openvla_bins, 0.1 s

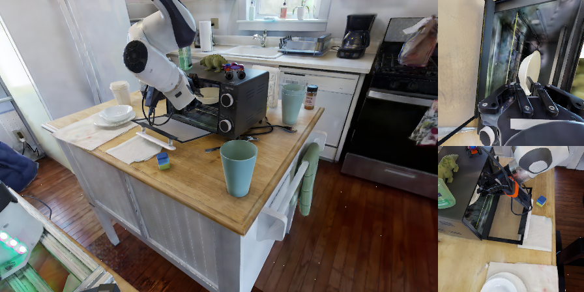R -75 -177 818, 35 9 93, 20 -98 2, 23. Camera 413, -4 -84 -54

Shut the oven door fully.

128 128 128 128 129 127 83
